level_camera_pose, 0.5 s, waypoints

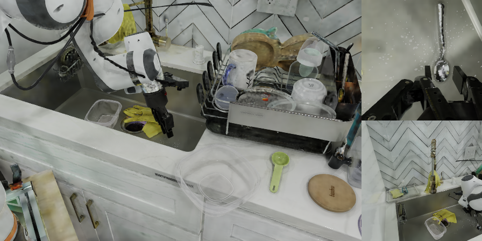R -46 695 764, 25 95 -20, 46 -30 -84, 36. Camera 562, 0 64 77, 100 0 0
R489674441525595480546470416036

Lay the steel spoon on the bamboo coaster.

R490675440528594481546469417036
